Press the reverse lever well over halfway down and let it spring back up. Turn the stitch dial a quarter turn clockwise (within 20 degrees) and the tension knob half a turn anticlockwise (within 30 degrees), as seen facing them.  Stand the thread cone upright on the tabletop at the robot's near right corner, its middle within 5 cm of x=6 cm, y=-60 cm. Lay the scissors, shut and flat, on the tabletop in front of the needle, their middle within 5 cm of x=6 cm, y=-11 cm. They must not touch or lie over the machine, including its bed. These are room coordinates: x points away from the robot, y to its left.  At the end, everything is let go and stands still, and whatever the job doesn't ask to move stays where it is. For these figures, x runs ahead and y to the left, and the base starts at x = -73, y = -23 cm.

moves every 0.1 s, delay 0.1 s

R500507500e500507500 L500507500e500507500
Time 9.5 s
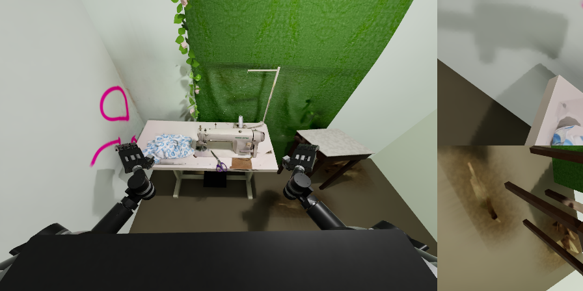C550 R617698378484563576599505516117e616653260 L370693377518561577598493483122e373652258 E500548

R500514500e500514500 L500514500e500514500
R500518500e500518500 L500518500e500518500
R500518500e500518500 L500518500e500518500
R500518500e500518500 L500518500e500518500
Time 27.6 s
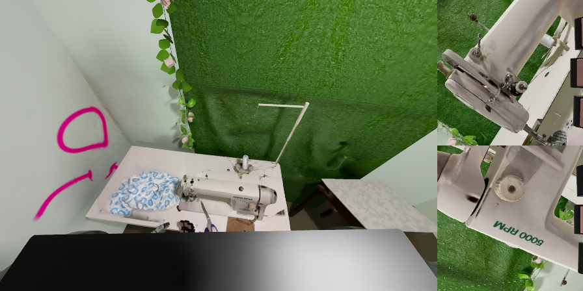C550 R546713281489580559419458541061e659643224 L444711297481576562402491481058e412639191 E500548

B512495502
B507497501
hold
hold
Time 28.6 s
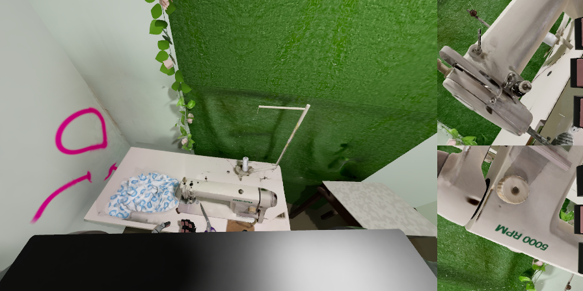C549 R545713283489580559419458542061e657644225 L445711300481576562402491481058e412640194 E500548

R494501519500501499500 L514502518500501500500
R493502522 L517502521e498501523
R493501519 L516501519500501500500e496500521
R495499517 L512499516
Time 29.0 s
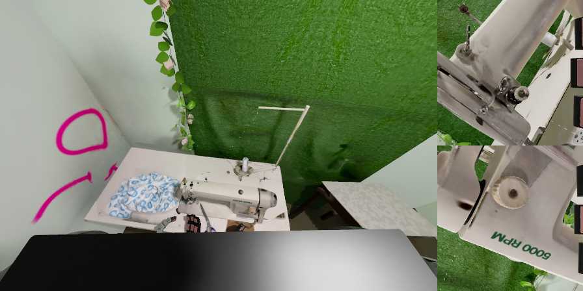C549 R541719289490580559420458543061e652649227 L449717306482576562402491483059e411646200 E500548

R496501512 L509501512
R497500509 L507501509500501500500
R498499505 L504500504
R499499502
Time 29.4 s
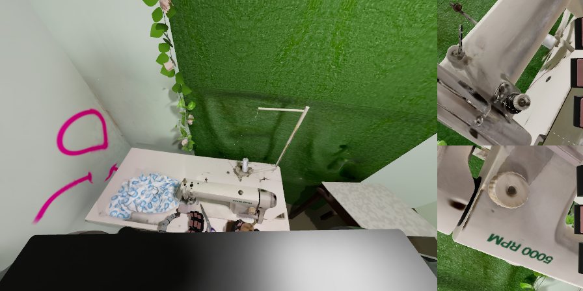C549 R540721294490580559420458543061e650651229 L452719311483576562402491484059e411648205 E500548

R500499500
hold
hold
hold
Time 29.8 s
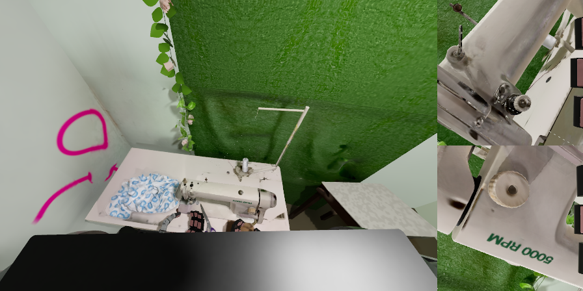C549 R540721294490580559420458543061e649651229 L453719311483576562402491484059e411648205 E500548

hold
hold
hold
hold
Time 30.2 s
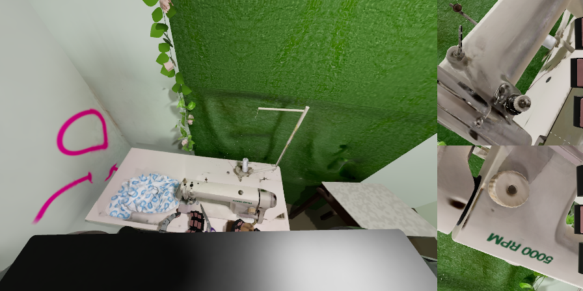C549 R540721294490580559420459543061e649651228 L453719311483576562402491484059e411648205 E500548

hold
hold
hold
hold
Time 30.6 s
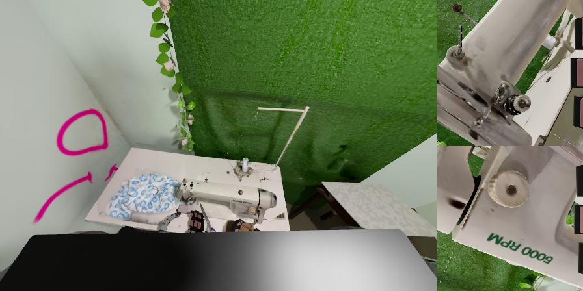C549 R540721294490580559420459543061e649651228 L453719311483576562402491484059e411648205 E500548

hold
Re501499505
Re501499505
Re501499505
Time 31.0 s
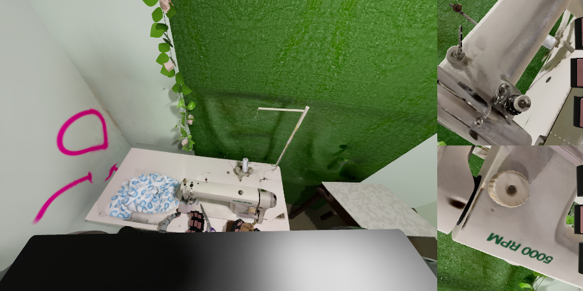C549 R540721294490580559420459543061e649651228 L453719311483576562402491484059e411648205 E500548

R501499506500499499500 L500499501500498500500
R502498512501497499500 L499498502501496500500
R503497514e496500490 L500498506
R504499514e492501484 L500499511
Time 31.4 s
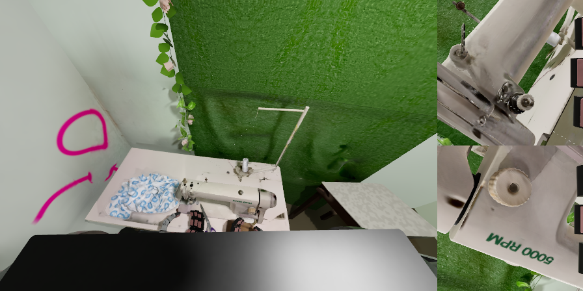C549 R540720297489580559418459540061e649651229 L452719311481576562402491481059e412648205 E500548

R506500513 L499498515e492506512
R506499514 L498497516e490507513
R507498514 L498496515
R508498513e495500490 L498495514
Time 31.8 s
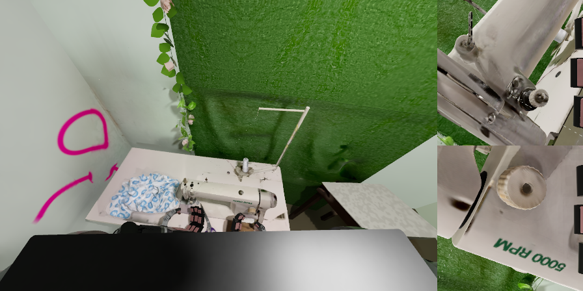C549 R542720303489580559418459540061e648651226 L452718317481576562402491481059e410650209 E500548

R507499510e491501484 L498496511
R506500506 L498497509
R508497502 L496494505
R513494500 L493490503
